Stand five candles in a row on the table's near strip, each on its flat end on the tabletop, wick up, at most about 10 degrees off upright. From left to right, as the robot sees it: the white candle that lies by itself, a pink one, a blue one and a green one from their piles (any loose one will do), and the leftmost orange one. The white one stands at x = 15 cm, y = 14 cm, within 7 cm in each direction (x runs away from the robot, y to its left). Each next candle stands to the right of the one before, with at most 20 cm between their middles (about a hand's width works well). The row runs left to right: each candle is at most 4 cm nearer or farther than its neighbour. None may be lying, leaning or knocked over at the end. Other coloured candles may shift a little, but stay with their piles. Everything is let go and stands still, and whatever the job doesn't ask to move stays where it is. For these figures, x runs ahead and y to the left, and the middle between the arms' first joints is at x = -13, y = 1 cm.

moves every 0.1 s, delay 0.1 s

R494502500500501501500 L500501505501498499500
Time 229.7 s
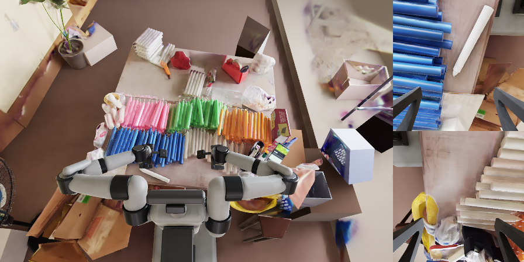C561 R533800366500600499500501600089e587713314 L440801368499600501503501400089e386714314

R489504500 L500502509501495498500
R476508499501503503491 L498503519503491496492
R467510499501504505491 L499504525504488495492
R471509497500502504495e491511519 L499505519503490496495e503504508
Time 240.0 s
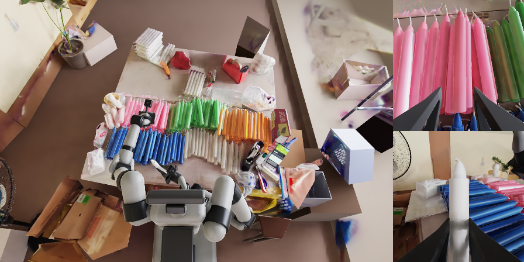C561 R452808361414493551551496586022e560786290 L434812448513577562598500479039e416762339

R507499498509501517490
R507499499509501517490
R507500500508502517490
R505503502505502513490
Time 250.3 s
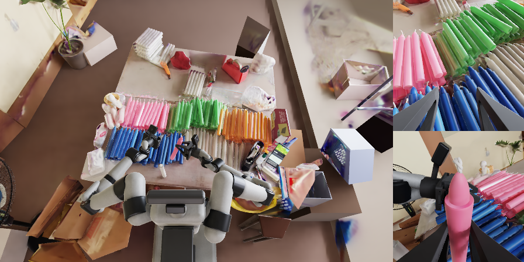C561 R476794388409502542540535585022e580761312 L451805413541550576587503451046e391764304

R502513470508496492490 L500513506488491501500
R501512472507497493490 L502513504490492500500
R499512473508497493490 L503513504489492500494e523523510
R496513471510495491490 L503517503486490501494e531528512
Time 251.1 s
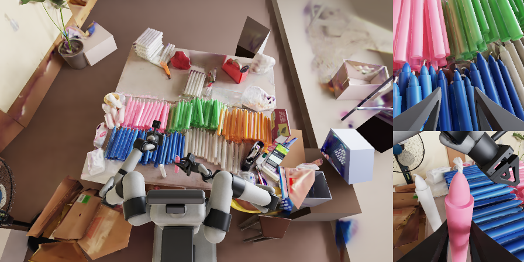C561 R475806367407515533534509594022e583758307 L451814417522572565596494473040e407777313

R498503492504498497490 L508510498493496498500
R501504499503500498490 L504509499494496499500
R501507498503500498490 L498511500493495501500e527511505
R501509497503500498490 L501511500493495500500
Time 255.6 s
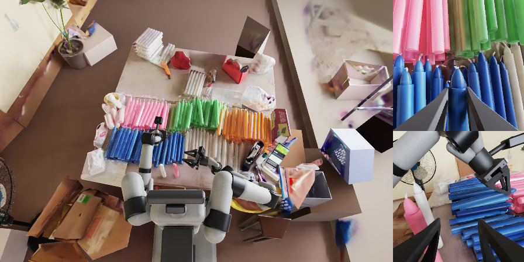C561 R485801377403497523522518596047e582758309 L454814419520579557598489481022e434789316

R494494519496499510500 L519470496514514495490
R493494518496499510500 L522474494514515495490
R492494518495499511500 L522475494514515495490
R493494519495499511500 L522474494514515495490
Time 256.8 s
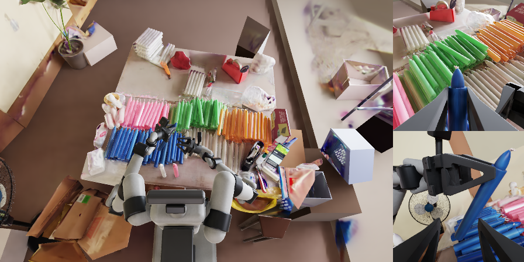C561 R477795396409463519503540592047e565774318 L474785414565537566572498430022e412784305

R499496511498500505500 L513486495507508497490
R499496510498500505500 L511487496506507498490e489491502
R500497508499500503500 L509490497505505499490e488490503
R501497507499501502500 L507490498504504499490
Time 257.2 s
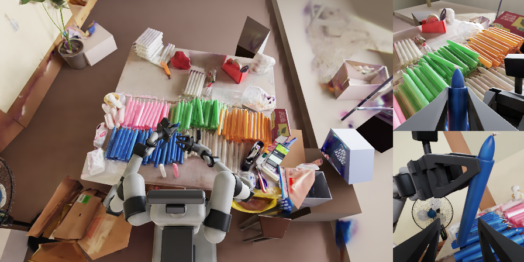C561 R475794398411458519500542591047e561776319 L478781413572530562565502424022e409783304

R502497507499501502500 L506489499504503498490
R502498507499501502500 L507491498504504498490
R502498506499500502500 L507491498503504498490
R501498506500500502500 L507492497503504498490e492492504
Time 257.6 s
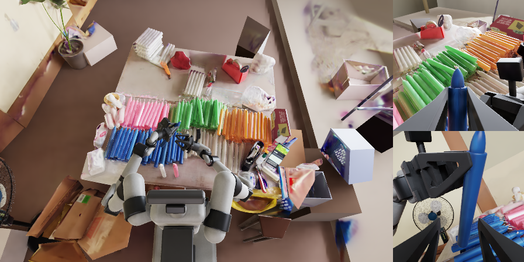C561 R475794400412456520498544590047e560777320 L479779413574526562563505422022e407782305

R501498506500501502500 L507491497503504499490e491491504
R502498505 L504493499502503500490
R503498503 L503494500
R503500503 L503495500
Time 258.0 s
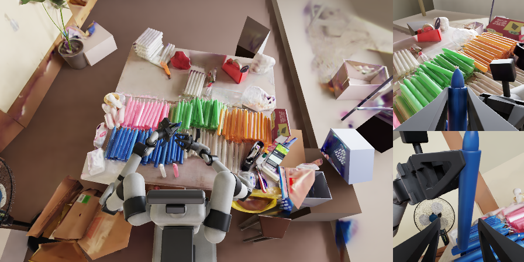C561 R474793401413455520497544590047e559777321 L480778412576525560561506421022e406780305

R503500503 L504495499
R503500502 L504494499
L503496499
L502498499
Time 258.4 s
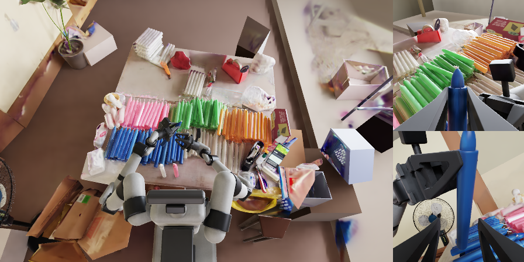C561 R475793401413454520498544590047e559777321 L480777412576524560560506420022e405780306

L501499499
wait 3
R493498502
R487497505
R480495507500499500491
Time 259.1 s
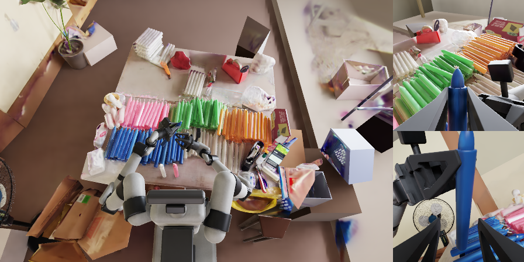C561 R474793402414454521498544590047e558777321 L481777412577524559560506420022e405779306

R476494507500498499491
R481495505500499499494
R487497502 Le493493502
R492503499499499499474 Le492492503
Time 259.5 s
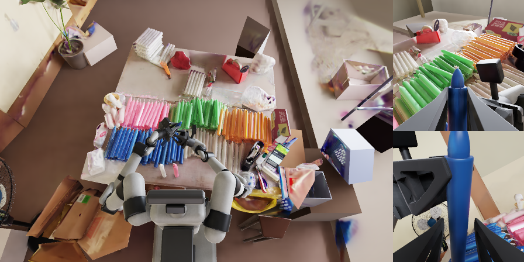C561 R468789405414453520497543590038e554778324 L481777412577524559559506420022e405779306

R495504498499499498474 L499501502
R496503499500500498487
R497503499500500498490
R497503499500500498490 L500501499500499500526
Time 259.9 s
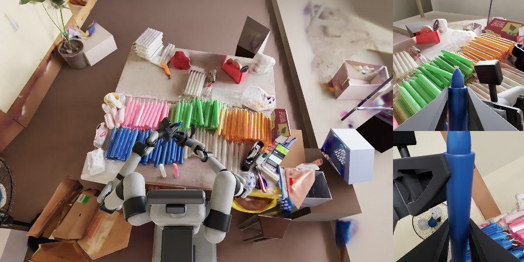C561 R467789405414453520497544590022e553778325 L481777412577524559559506420022e403778306

R497502500500500499490 L500500499500499500526
R499504500 L496498496500500499518e490492497
R503506502 L490497493e485489494
R510510497502500497490 L482496489499500501500
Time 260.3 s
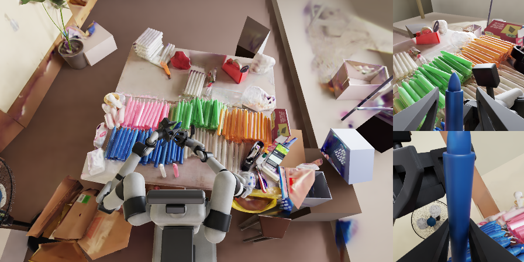C561 R466791405414454520497544590022e553778324 L480776411578523559559505420045e402776306

R517514493503501495490 L476493486498500501500
R524516484505503491490 L483498490494501501500
R524515475506503490490 L493503494491502501500
R521513473506503490490 L497501498492502500500e490486508
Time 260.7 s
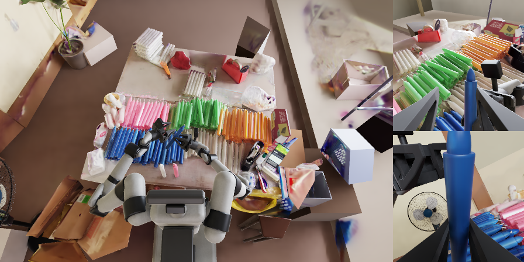C561 R473796401410461520503540592022e558777322 L473773407578526558559502419045e396772303

R520515472505503490490 L497497502493502500500e490483512
R521514471505503489490 L495498505492501501500
R522513471506503489490 L497499503491502501500
R514508482504501493490 L498500502494501501500
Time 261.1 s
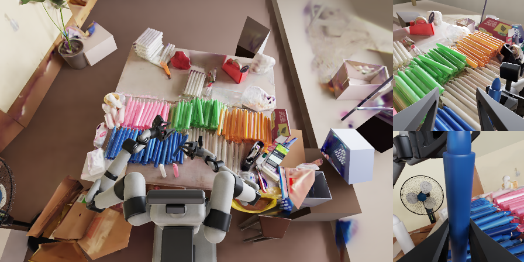C561 R482802389406475521514530594022e570772314 L472772408579532552557492418045e393767307

R514508482503501493490 L499500501494501500500
R516509476505502491490 L500501501492502500500
R521512470506503490490 L499499503491502500500e495484514
R515511480503502494490 L500497501494502500500e495486509
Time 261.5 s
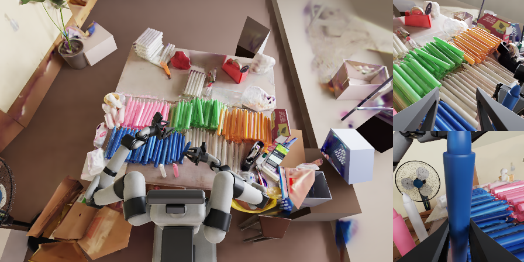C561 R488807381404486523520522595022e577767310 L473772409581535546554483418045e393764310

R510509479504502493490 L497498502494501501500
R510508474507503490490 L496500503491501501500
R512510473506502490490 L497498504492502500500
R507514475505502489490 L500495502492503499500
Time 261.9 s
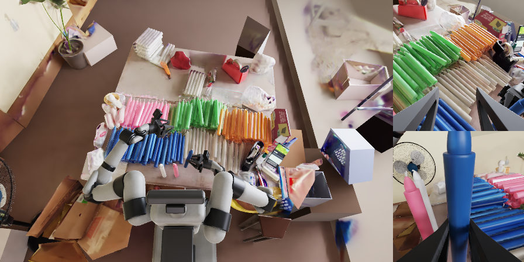C561 R492810373403495525524514596022e582762306 L471771410581540542554477419045e392760314

R499510477506503489490 L500497501490503500500
R495506479505502492490 L500497502491502500500e500487513
R497509484504502494490 L500495502493502499500
R499511490503501496490 L498498501494502500500
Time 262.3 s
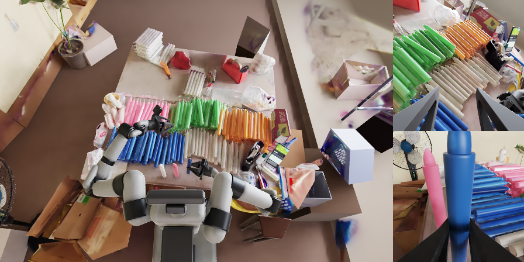C561 R492815365404507529529503596022e585758303 L472770411583543535551467420045e393756319

R498509491501501497490 L498499501494501500500
R498508493501501498490 L501499499495501500500
R498507494501500498490 L501499500496501500500
R498505496 L500500500497501500500
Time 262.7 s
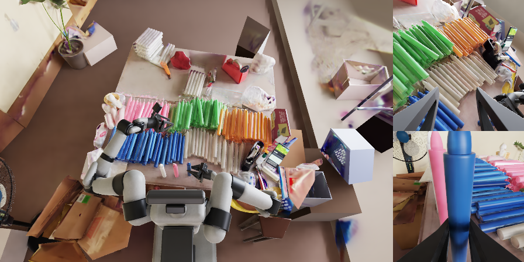C561 R492819362405511530530499595022e585759302 L471769412583546531550462422045e393754322

R499504498 L500500499497501500500
R499505498 L501500498497502500500
R499506499 L501500498497501499500
R499507499 L500500499497501500500
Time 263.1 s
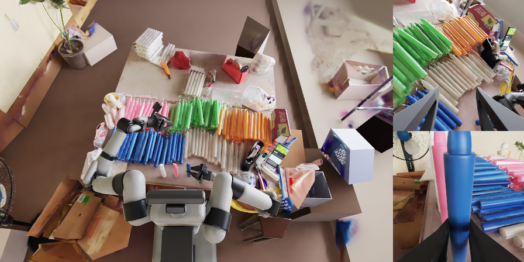C561 R492820362405511530530499595022e584760302 L471769412584546529549460422045e393753323

R499507498
R500507497
R501507497
R501507497
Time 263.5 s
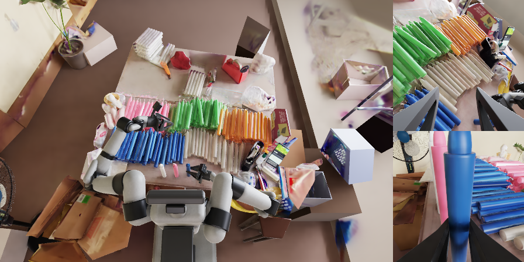C561 R491820362405509530530498595022e584761302 L471769412584547528549459423045e394753324

R501507497
R501507497
R501507497
R501507497
R501507496
R501504496499500498526
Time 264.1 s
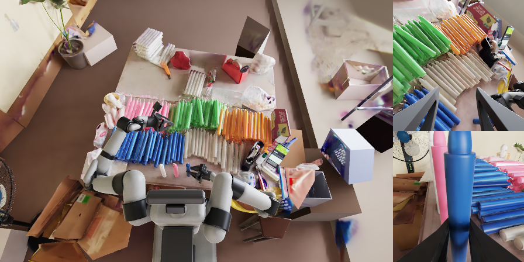C561 R491820362405509530530498595022e584761302 L471769412584547528549459423045e394753324

R501501497499500498526
R501499499499500499519
R499498498
R505498497
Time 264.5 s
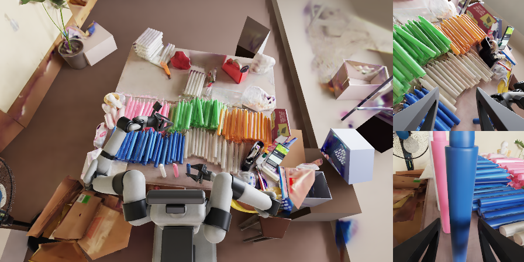C561 R492821362405512530530498595047e584760301 L471769412584547528549459423045e394752324

R511498495
R523494500499503500500
R530489506497505500500
R521491505498503500500
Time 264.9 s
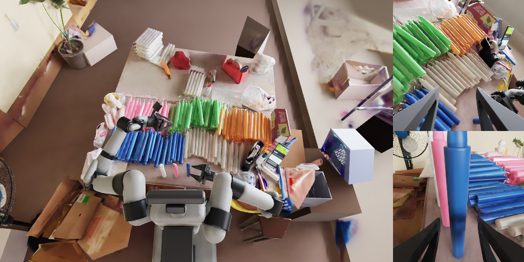C561 R498820361406513532533500595047e586756301 L471769412584547528549459423045e394752324

R516489513497504499500
R515485522494507499500
R520484527494509497500
R521485528494509497500
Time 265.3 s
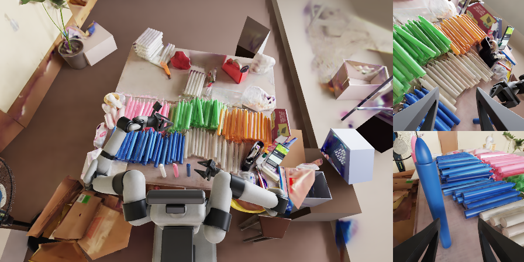C561 R505816368410517539540505591047e589748302 L471769412584547528549459423045e394752324

R519485527493509497500
R519484527494510497500
R520484528494510497500
R520486528493510497500
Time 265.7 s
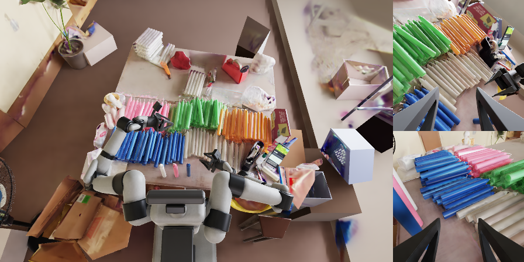C561 R514810379417525549553511584047e591740304 L471769412584547528549459423045e394752324

R519484529493509497500
R517486530493510497500
R518488534493511497500
R513490529495509498500
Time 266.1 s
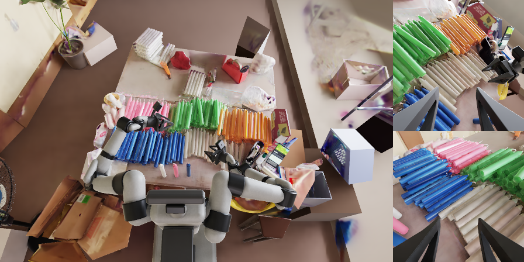C561 R521806390426536557565517574047e592733306 L471769412584547528549459423045e394752324

R511494530494510497500
R510499533492512497500
R508498529495509498500
R508498529495510498500
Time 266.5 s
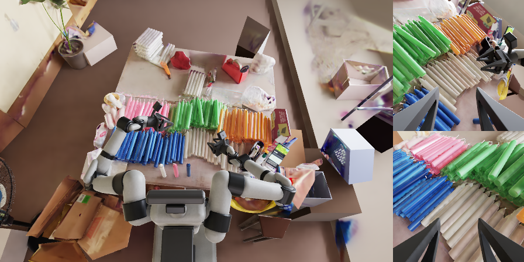C561 R526805402436544563575521563047e591733309 L471769412584547528549459423045e394752324

R510502532491512497500
R507498529494509498500
R507495531495509498500
R510501532492512497500
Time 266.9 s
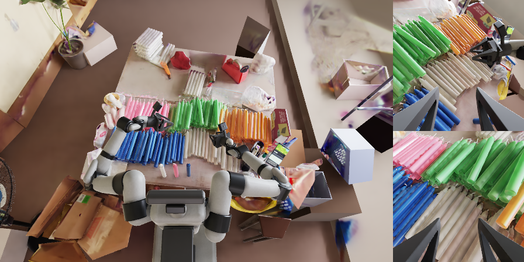C561 R530805413447554566584522549047e589736314 L471769412584547528549459423045e394752324

R507499528494510498500
R505496529495509499496
R509501532492511497500
R507499529494510498500
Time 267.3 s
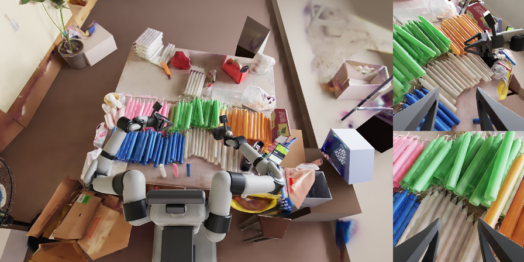C561 R536808426463565566593521531044e583740323 L471769412584547528549459423045e394752324

R502495530495509499500
R505500530493510498500
R506499527494510498500
R501496523495508499500
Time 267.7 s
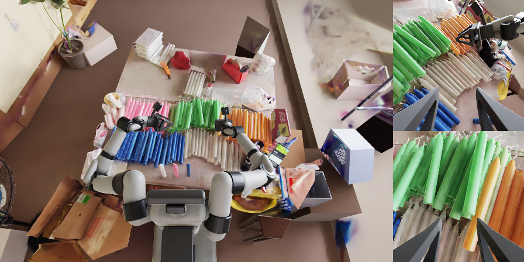C561 R539807437475572565597519516044e576743332 L471769412584547528549459423045e394752324

R501499520495506500500e481495521
R502499517496506500500e483492518
R501497514497504500500
R498499510497503500500
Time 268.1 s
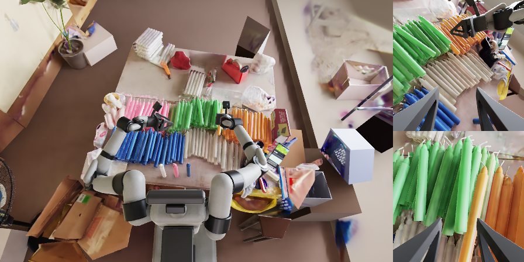C561 R541806445482576563598518507044e570742339 L471769412584547528549459423045e394752324

R499501508498503500500
R501500507499503500500
R502499507499502499500
R503500506498502499500e491491508
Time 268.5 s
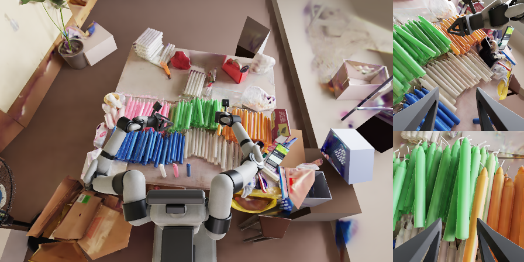C561 R541808447484578561598518503044e566741342 L471769412584547528549459423045e394752324

R501499506e491489508
R499497507500502500500
R497497506
R497499504
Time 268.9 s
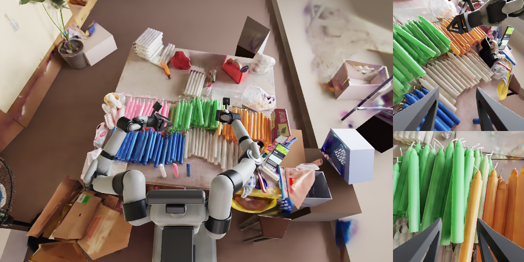C561 R542807449487579560599516501044e563739344 L471769412584547528549459423045e394752324

hold
hold
hold
hold
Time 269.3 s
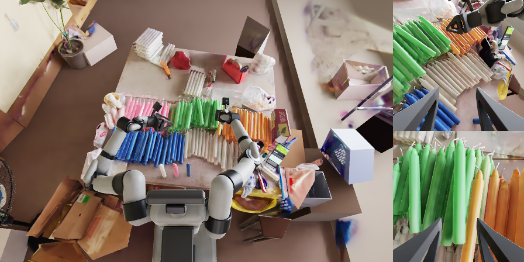C561 R542808449487579560599516500044e562739345 L471769412584547528549459423045e394752324

R499507501
R498515500
R495524499499500501500
R494532497
R494526498
